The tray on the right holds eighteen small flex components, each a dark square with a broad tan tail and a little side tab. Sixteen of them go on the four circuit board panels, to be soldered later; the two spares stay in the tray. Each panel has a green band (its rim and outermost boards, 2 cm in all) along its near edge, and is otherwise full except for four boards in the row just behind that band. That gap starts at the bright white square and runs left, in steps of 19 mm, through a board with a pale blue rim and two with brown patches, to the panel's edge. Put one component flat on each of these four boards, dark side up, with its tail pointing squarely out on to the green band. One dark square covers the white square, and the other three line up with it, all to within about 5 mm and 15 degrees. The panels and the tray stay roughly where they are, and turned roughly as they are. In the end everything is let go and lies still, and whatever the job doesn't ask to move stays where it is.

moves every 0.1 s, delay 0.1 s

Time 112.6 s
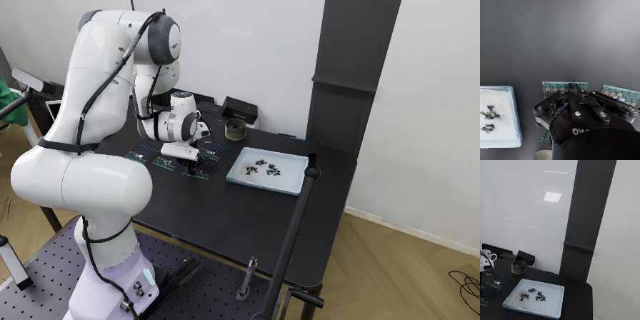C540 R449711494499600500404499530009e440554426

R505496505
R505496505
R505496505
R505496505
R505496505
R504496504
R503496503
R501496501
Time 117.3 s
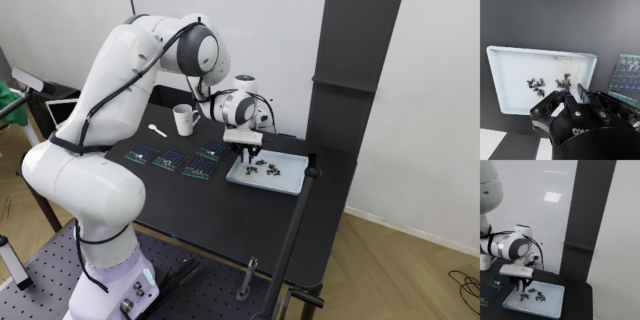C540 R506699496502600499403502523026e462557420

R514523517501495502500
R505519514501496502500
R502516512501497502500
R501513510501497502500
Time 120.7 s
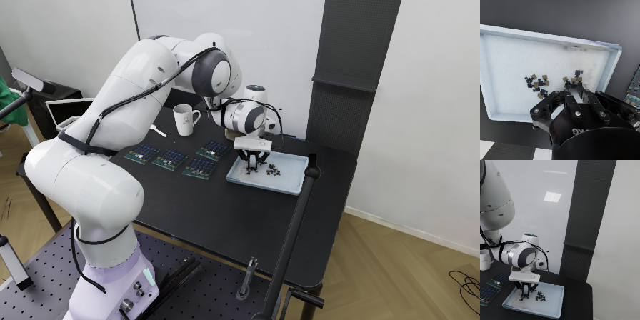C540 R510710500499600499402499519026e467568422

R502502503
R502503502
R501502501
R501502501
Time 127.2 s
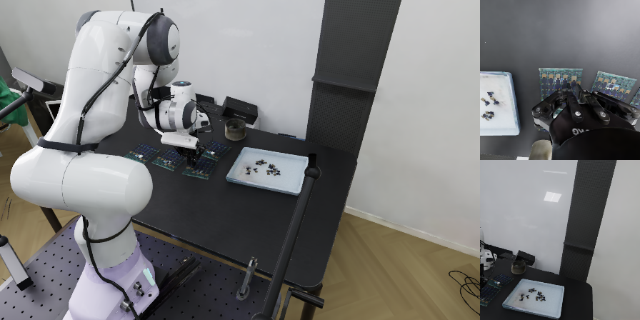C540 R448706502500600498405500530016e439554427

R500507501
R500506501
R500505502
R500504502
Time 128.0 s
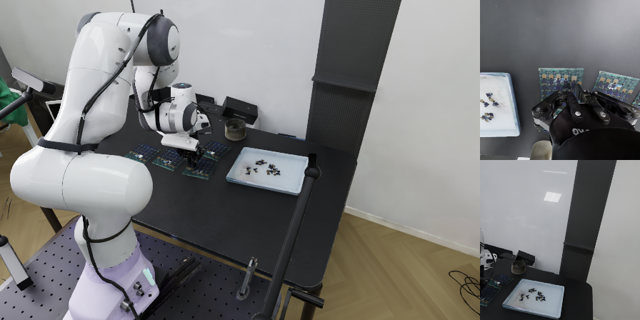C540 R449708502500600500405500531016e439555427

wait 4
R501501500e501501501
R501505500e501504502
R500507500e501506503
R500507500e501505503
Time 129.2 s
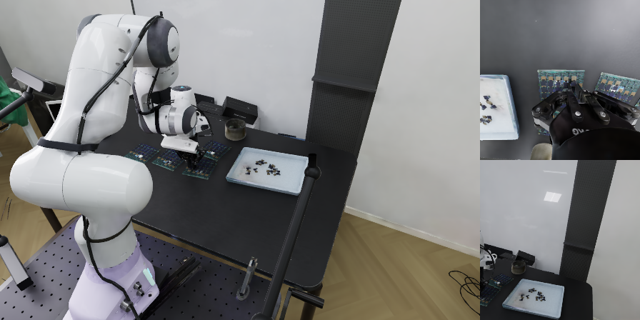C540 R448710501500600500405500531016e438556428

R500502502
R500502502
R500501502
R500501502
R500501502
R500500502
hold
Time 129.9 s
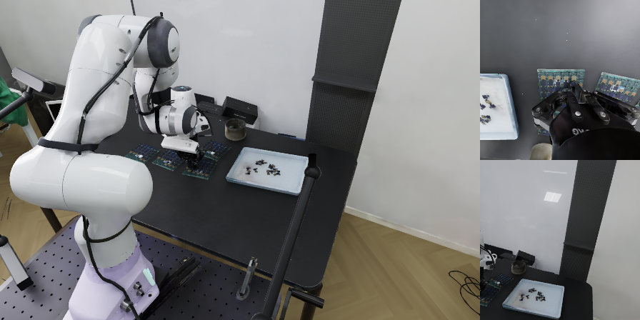C540 R448710502500600500405500531016e438557428

hold
hold
hold
hold
R500500499499501500518
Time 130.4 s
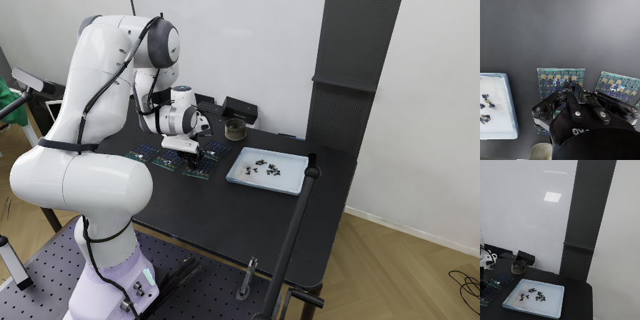C540 R449710502500600500405500531016e438557428

R500500499499501500518
R500500499499500500518
R500500499499500500510
hold
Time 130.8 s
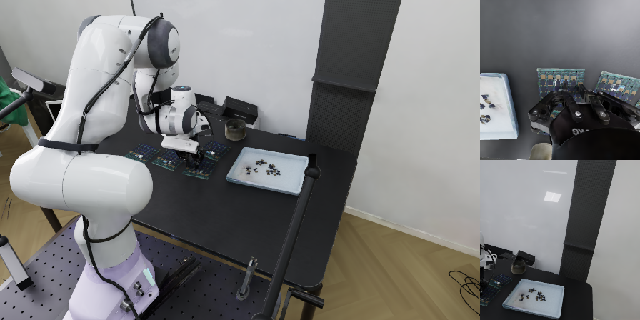C540 R449710502500600500405500531034e438557428

hold
hold
R500497499
R500494499
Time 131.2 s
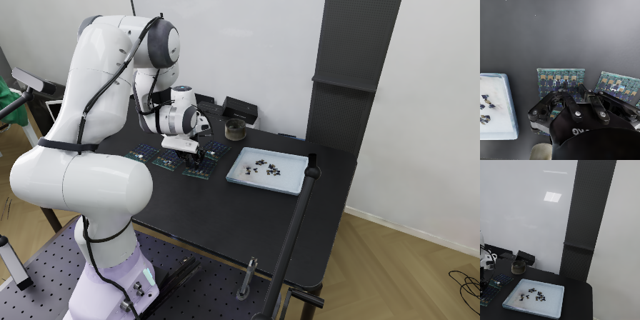C540 R449710502500600500405500531034e438557428

R500487499
R501480499
R509474497500504500500
R516470496500507500500
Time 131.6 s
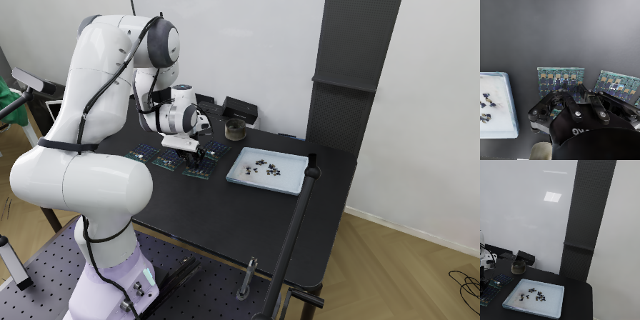C540 R449709503500600500405500531034e438556428

R538471492500516500500
R557475489500523500500
R578482486500531501500
R590488485500536501500
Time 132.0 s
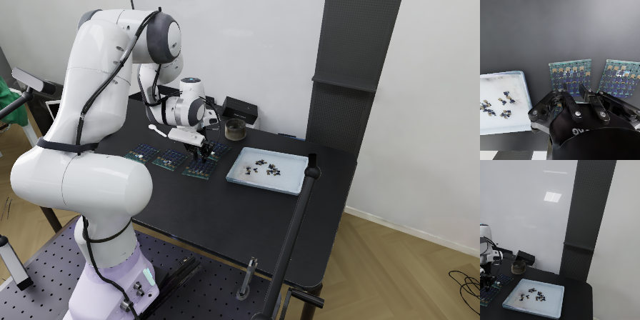C540 R460702503500600500411500545034e441553425

R596494486500540501500
R597498489500541501500
R591505493500540500500
R586512496500538500500
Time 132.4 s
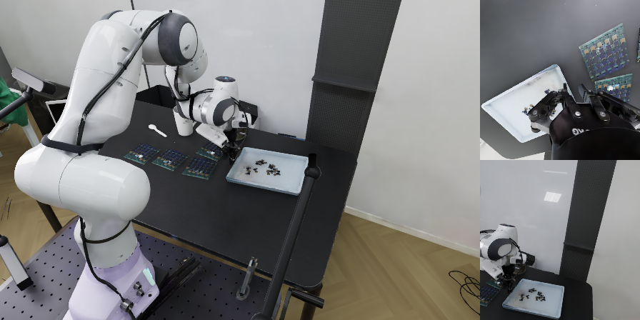C540 R490700497500600500434500575034e451554423

R568517499499531500500
R553520501499525501500
R532518504500516501500
R517514505500510500500
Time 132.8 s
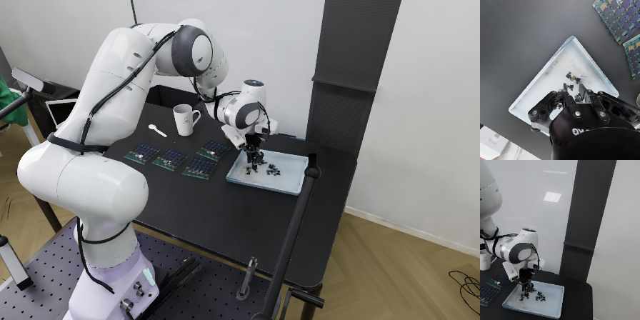C540 R511703495500600500459500591034e458560424

R508510504500506500500
R503507503500505500500
R502504501500504500500
R502503500500503500500
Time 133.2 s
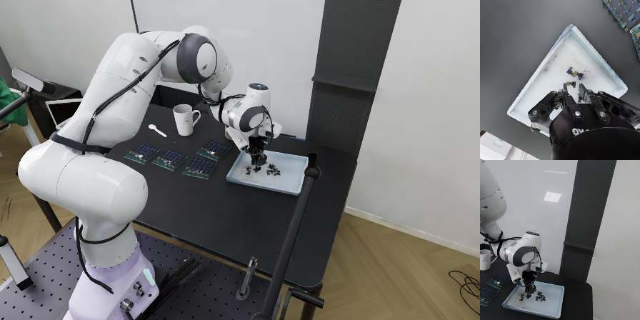C540 R514706496500600500464500593034e460564425

R502502500
R502502500
R502502499
R501501499
hold
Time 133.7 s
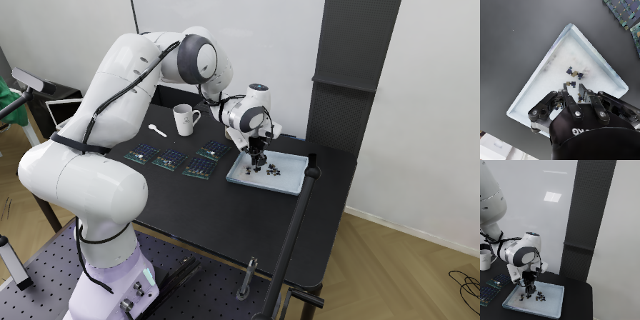C540 R514707496500600500465500594034e460565425

hold
hold
hold
hold
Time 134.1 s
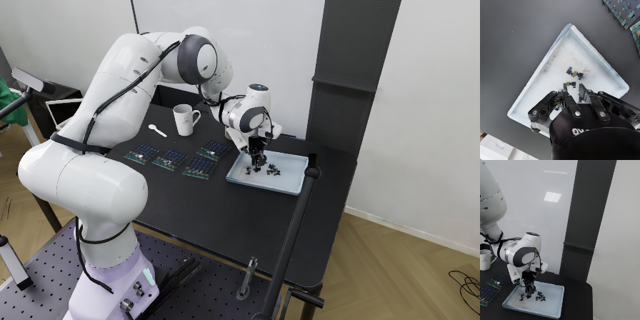C540 R514707496500600500466500594034e460565425

R501505500e503504500
R501513500e506510502
R501517501e507513502
R500515502e507511502
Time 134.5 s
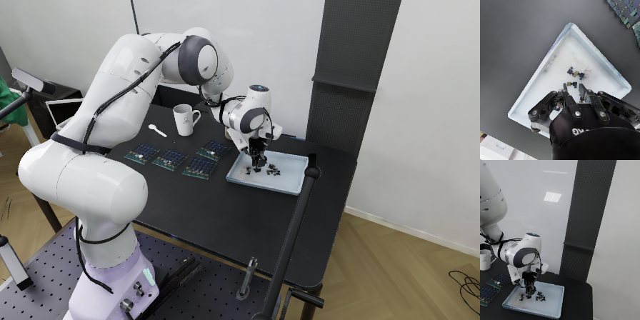C540 R514708495500600499467500594034e460566425

R501510503
R501504504
R501502504
R501503504
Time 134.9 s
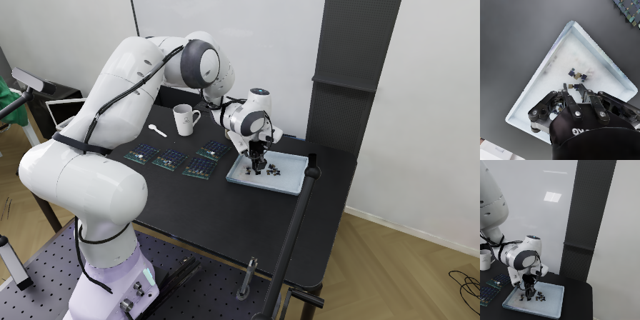C540 R514710495499600499467500594034e461568426

R501503503
R501502503
R501502503
R501502503
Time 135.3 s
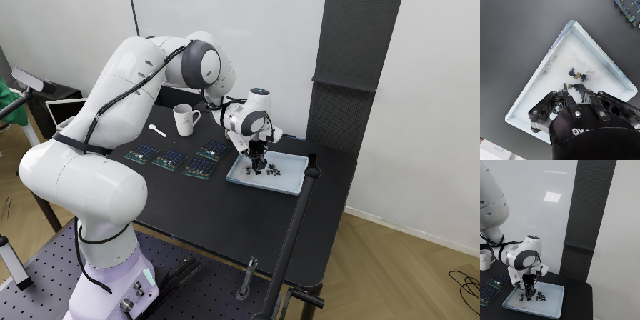C540 R514711495499600499466501594034e462568425

R501502503
R501502503
R501502503
R501502503
R501502503
R501501503501500499465
R501500503501500499465
R501500502501500499468
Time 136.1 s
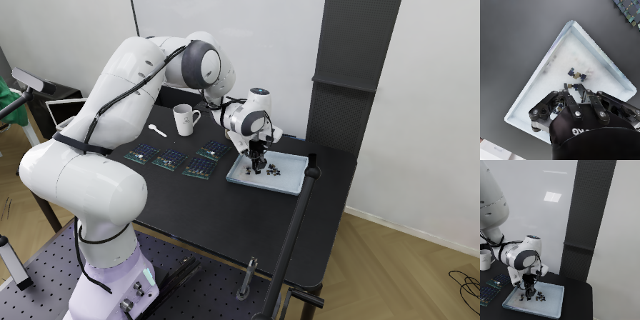C540 R514710496499600499466500594027e462568425

R501500500500500499476
R501500499500500499476
R501500499500499499476
hold
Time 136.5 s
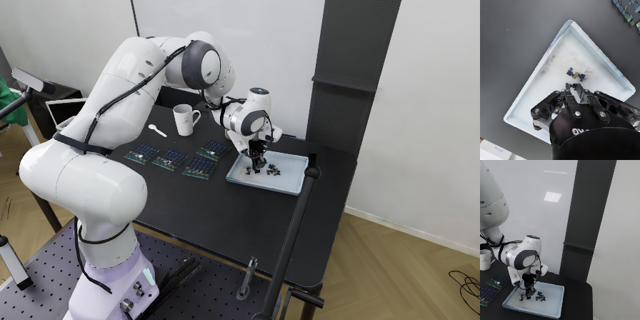C540 R514710496499600499467500594023e462568425

hold
hold
R501497499
R501494499
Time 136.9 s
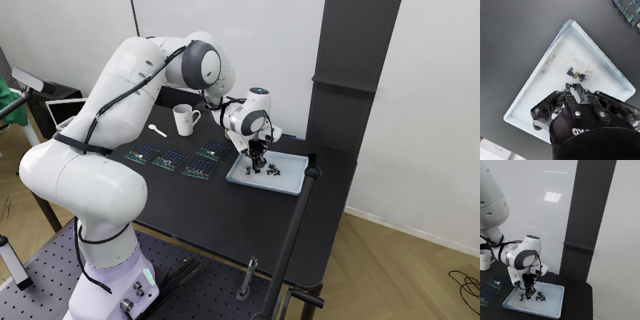C540 R514710496500600499466500594023e462568425

R500487499
R499480498
R491473498500502500490
R483468498500504501490
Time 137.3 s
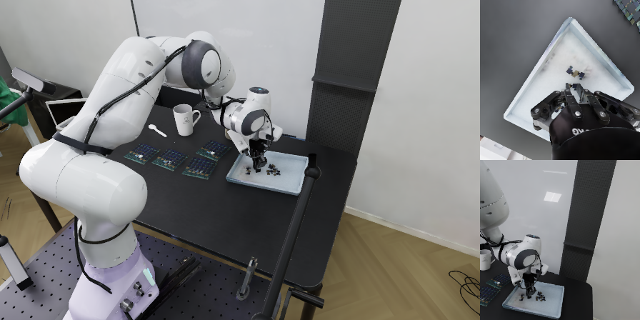C540 R515709497500600500466500594023e461567425

R462469495499509501490
R443472493498513501490
R421478492498518501490
R410483492499521501490
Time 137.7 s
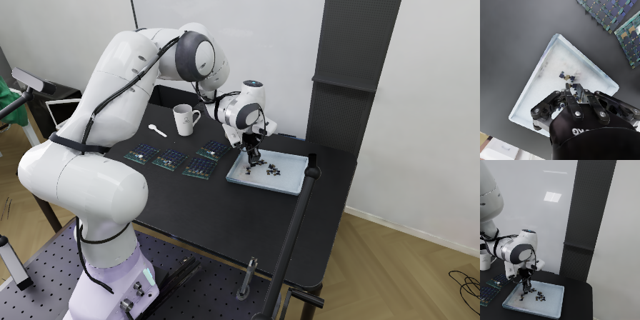C540 R507704499500600501475499597023e457562425

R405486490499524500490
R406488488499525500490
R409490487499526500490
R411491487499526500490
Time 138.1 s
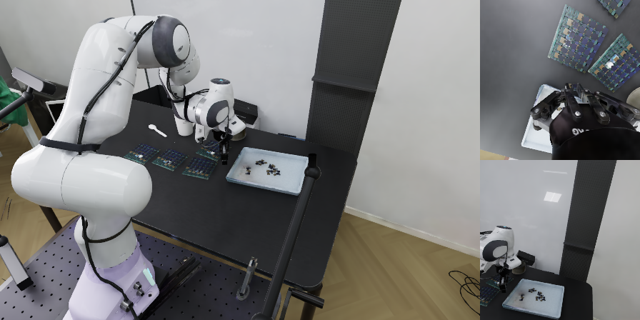C540 R478703502500600500496500600023e443556427

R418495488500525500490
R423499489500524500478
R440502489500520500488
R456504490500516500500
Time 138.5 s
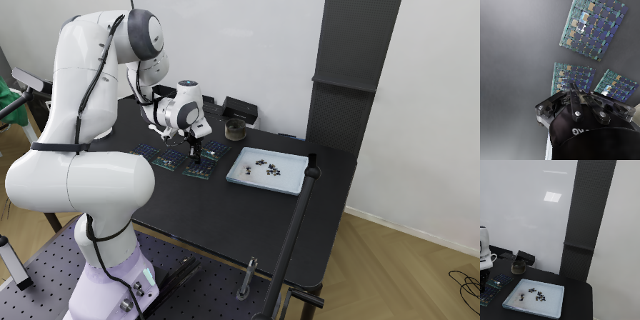C540 R452705502500600500520500598001e429554428

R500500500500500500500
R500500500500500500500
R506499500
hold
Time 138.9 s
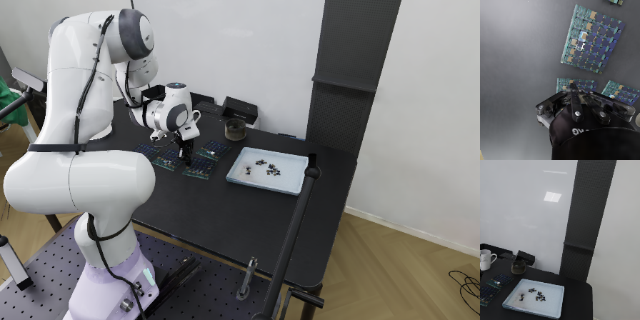C540 R445706502500600500525500597000e424555428

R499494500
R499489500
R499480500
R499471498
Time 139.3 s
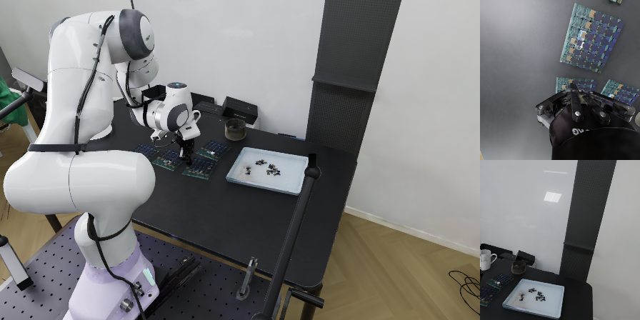C540 R445706502500600501525499597000e424555428

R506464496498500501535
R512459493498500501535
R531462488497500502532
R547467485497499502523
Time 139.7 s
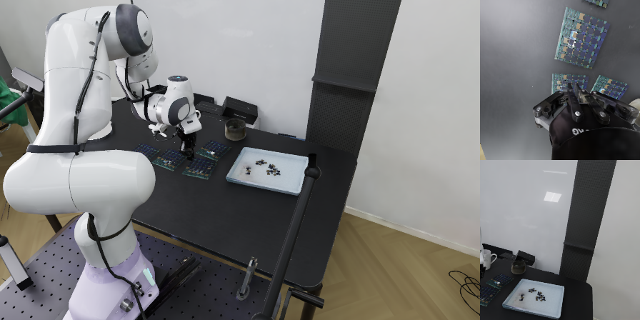C540 R448700505501600503526497596017e425552426

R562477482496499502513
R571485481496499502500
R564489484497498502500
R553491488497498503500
